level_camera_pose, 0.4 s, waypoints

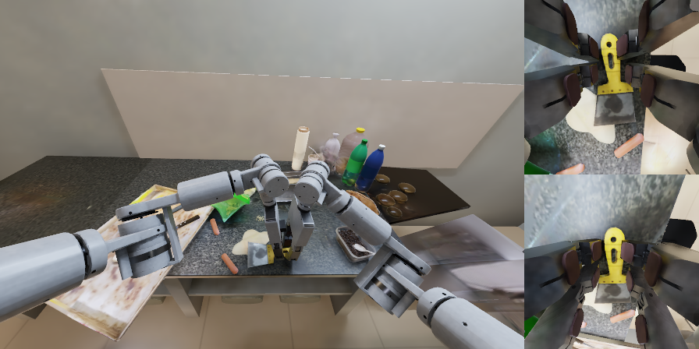R 143 746 437, -8 100 1, 2 1 -100, 34. L 102 727 431, 21 98 -1, -3 -1 -100, 66. Base. Camera 760, 2 60 80, 100 -4 0
R536687359492600501502501400034 L526682358521598499497499400066 B500500500

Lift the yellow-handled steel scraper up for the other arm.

R536686359492600500503500400056 L526682358521598499497500400063
